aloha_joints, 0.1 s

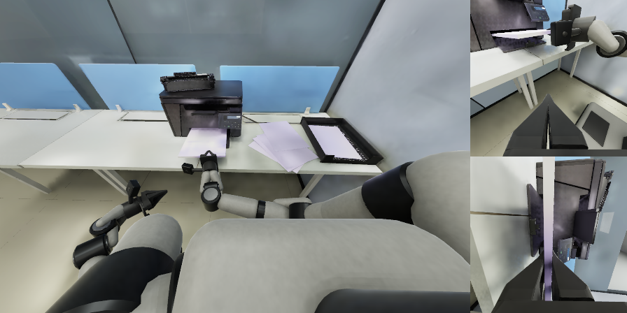R joints -10 -6 -74 -85 -78 65 -3, 506 183 74, 98 19 -9, 10 0 100, 7. L joints 47 23 55 -123 28 3 -82, 336 351 11, 70 -67 -26, -69 -72 1, 0. Torso joints 522. Base. Camera 61 60 503, 70 0 -71, 0 -100 0
[0.817, 0.402, 0.952, -2.143, 0.497, 0.057, -1.437, 0.00, -0.170, -0.099, -1.298, -1.477, -1.358, 1.131, -0.056, 0.08, 0.522, 0.000, 0.000, 0.000]

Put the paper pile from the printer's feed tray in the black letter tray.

[0.817, 0.402, 0.952, -2.143, 0.497, 0.057, -1.437, 0.00, -0.152, -0.070, -1.359, -1.522, -1.388, 1.196, -0.059, 0.00, 0.522, 0.000, 0.000, 0.000]
